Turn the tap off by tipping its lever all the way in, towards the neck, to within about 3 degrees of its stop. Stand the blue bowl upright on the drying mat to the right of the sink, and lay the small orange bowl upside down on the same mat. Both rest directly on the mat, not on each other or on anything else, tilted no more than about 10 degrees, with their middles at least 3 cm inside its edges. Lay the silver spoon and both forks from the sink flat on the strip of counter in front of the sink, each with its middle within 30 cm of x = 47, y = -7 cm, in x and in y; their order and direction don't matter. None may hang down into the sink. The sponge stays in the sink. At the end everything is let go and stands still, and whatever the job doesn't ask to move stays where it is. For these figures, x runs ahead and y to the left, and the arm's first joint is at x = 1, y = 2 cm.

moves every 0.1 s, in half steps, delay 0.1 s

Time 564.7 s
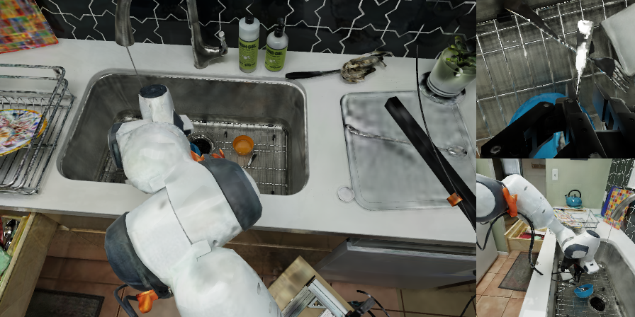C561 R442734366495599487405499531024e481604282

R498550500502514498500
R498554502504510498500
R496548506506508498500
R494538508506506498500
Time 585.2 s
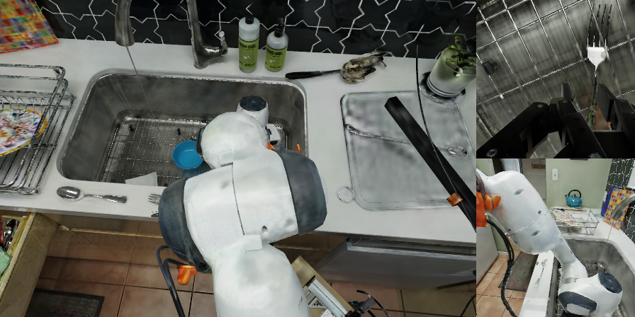C561 R507740368499600494412502547032e501595285

R476510516
R476510514
R476512512
R476512512
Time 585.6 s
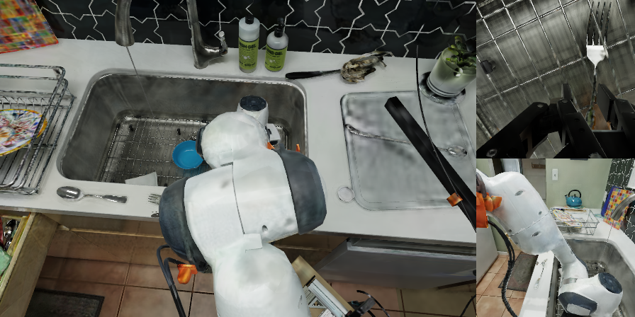C561 R507740368498600495412501547032e501596285

R480512510
R486510506
R494506502
R498500498
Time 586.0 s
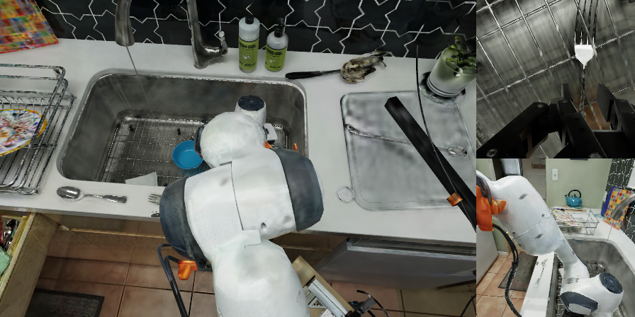C561 R504742370497600495412500548032e501598286

R500496496
R500494496
R500496496
R500496496
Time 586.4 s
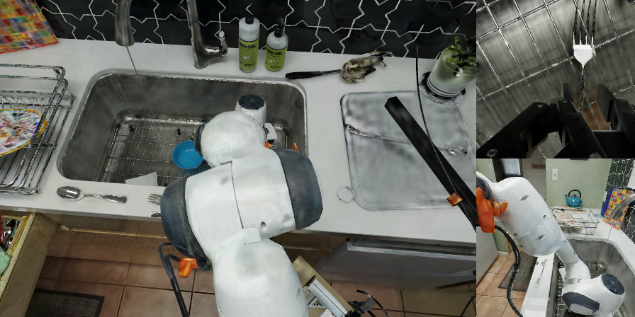C561 R504742370496600494412500548032e501598287

R500496496
R500496496
R500496496
R500496496
R500496496
R500496496
R500496496
R500496496
R500496496
R500496496
R500498496
R500500496
hold
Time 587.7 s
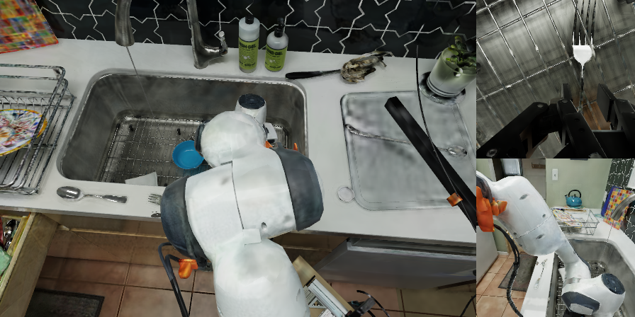C561 R504742370496600493412500548032e501598287

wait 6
R502506502
R502512502
R502518502
R502522502
